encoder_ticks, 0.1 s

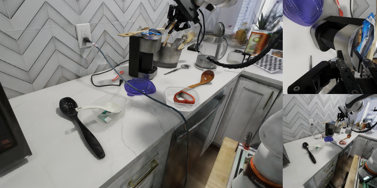R joints -25 -22 -1 -128 17 143 62, 538 -230 317, 61 -11 -78, 78 -10 62, 22. Camera 157 520 462, 48 -70 -53, -80 -59 5
1766,1792,2034,592,2238,3671,2751,22

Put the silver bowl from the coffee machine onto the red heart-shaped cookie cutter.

1758,1815,2037,618,2239,3677,2779,22
